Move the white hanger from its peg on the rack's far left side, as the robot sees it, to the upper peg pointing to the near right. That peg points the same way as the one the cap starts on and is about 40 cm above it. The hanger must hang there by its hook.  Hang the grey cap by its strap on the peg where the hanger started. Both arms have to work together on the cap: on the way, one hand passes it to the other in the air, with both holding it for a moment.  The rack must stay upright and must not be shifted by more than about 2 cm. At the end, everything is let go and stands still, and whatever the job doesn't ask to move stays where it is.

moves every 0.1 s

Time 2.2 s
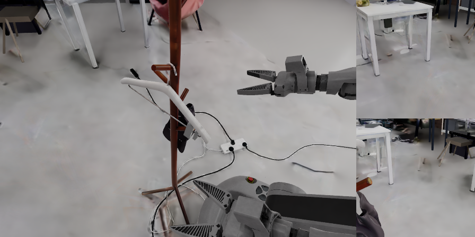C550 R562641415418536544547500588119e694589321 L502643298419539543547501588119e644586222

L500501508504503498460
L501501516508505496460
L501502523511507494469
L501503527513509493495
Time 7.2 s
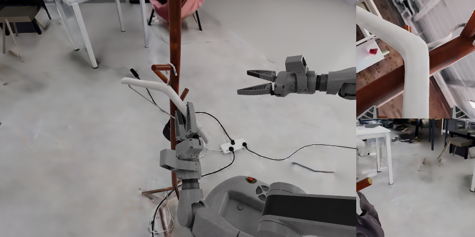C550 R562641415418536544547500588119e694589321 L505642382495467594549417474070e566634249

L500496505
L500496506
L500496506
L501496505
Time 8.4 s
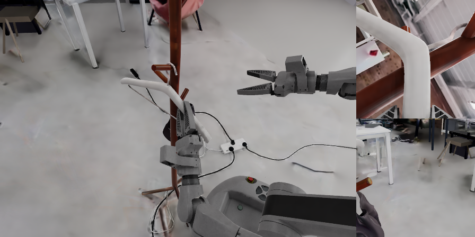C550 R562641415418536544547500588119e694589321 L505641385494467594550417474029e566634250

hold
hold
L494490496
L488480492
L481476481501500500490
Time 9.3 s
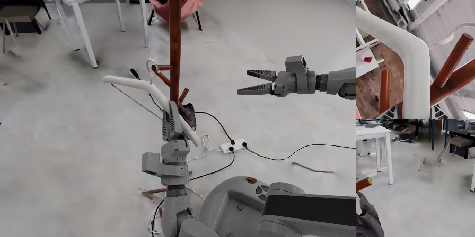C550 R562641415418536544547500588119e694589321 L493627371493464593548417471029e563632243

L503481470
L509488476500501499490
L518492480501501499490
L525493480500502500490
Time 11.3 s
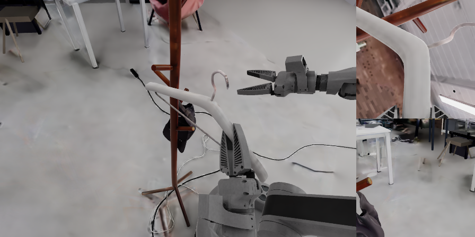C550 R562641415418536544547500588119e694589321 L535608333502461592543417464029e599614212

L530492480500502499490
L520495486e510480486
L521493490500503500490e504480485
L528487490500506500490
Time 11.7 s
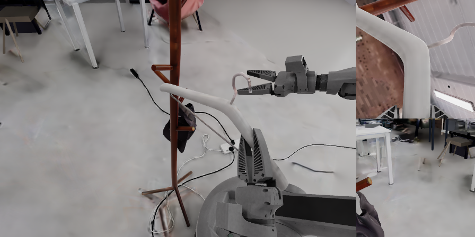C550 R562641415418536544547500588119e694589321 L544605327505460592541417462029e603606207

L532484489500507500490
L521491494500504500490
L516485511500510500490
L517474526500517500490e455508496
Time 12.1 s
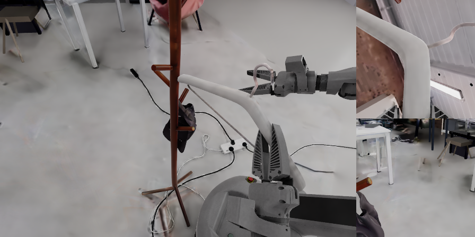C550 R562641415418536544547500588119e694589321 L553598328516460590535417457029e601603204

L512474533500515501490e451514501
L505482534499510502490
L501483534500508502490
L500488521500506502490
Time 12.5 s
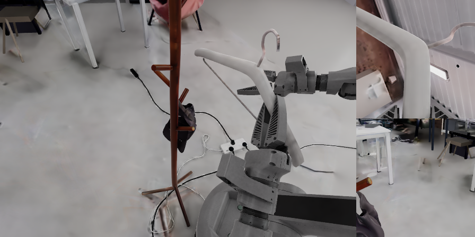C550 R562641415418536544547500588119e694589321 L556591341529460587529417452029e585609207

L494492522500501502490
L490493530
L487490534501497501490
L489492522501497501490
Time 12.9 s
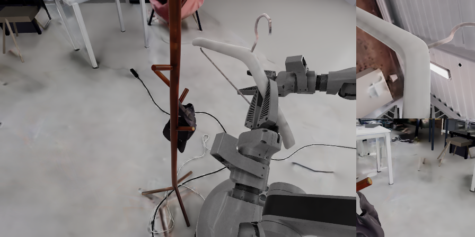C550 R562641415418536544547500588119e694589321 L553589352529461587529417453029e578615213

L488493522501496501490
L486493530500494500490
L483491534501493500490
L488492522501496501490
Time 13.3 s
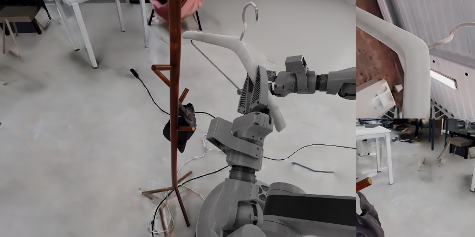C550 R562641415418536544547500588119e694589321 L550587362523461589531416455029e576620218

L487493522501496501490
L485494530501494500490
L482493534501493501490
L486494522500495501490
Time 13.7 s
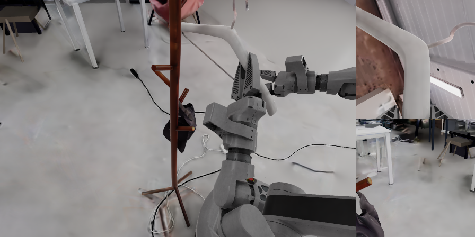C550 R562641415418536544547500588119e694589321 L546585374518460590534417456029e574626226

L485494522500495501490
L485495530501494500490
L482494534501493500490
L485494522500495500490
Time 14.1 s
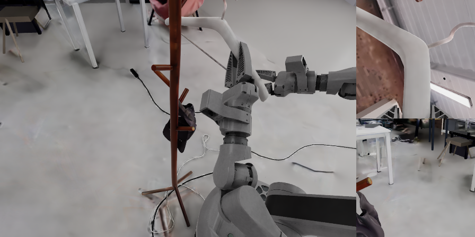C550 R562641415418536544547500588119e694589321 L541584385512461591538417459029e572631236

L485494523500495500490
L485495530500494500490
L482493534501493500490
L485493522501495500490
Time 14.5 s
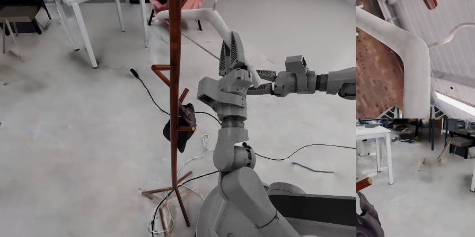C550 R562641415418536544547500588119e694589321 L537582397506461592540417462029e571634246

L485494522501495500490
L485496528500494501490
L485494527500495500490
L486494522501495500490
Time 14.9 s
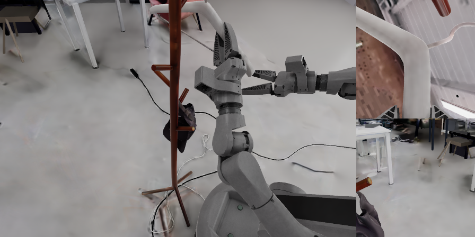C550 R562641415418536544547500588119e694589321 L533581407500461592543417464029e569636254

L488496518500496500490
L490496514500497500490
L492497512
L493498510500497500490
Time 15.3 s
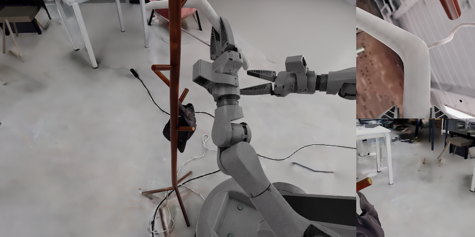C550 R562641415418536544547500588119e694589321 L531580412498460592544417465029e569636260

L493499508e503501510
L494499506
L495500506
L496500506500499500490
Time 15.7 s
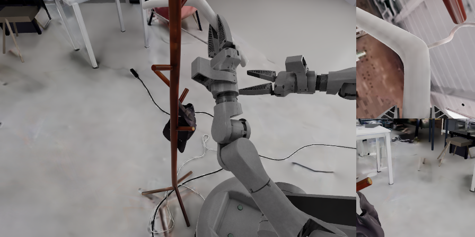C550 R562641415418536544547500588119e694589321 L529579415496460592544417466029e569637262

L497500506
L496499505500498500490
L496499503
L496500502
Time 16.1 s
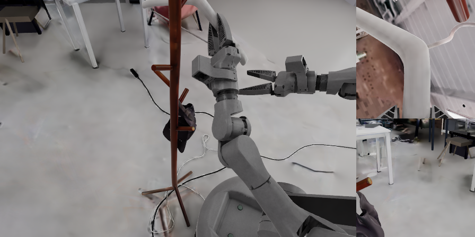C550 R562641415418536544547500588119e694589321 L529579416495460592544417466029e569637264

L496501501
L497501501
L497500501
L497500500
L498501500
hold
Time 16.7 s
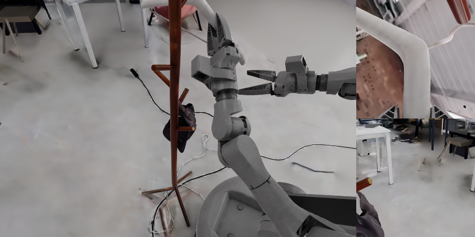C550 R562641415418536544547500588119e694589321 L528579416495460592545417467029e569637264

hold
hold
hold
R495504501501495498460 L493506492
R490509502502490497460 L486512484
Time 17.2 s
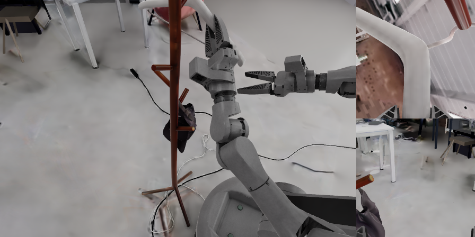C550 R561642415417537541543499590087e694592324 L526580414494460591545417467029e569637262

R484512502502486496467 L486517481
R481514502502484495491 L489518481501501499490
R478514502503482495495 L488518480
R477515503503482495500 L487519480501501498490
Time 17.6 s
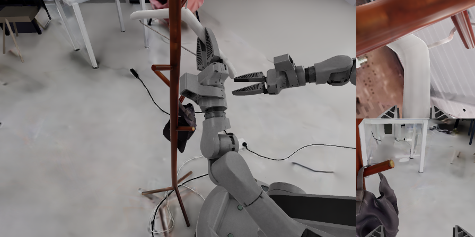C550 R555649416412543522521493597066e694606342 L519586406493459591545417466029e568636256

R477515504503481494500 L488518481
R477515504503481494500 L489518482501501499490
R477515504504481495500 L493517486501501498490
R478515505504481495500 L495518491501501498490
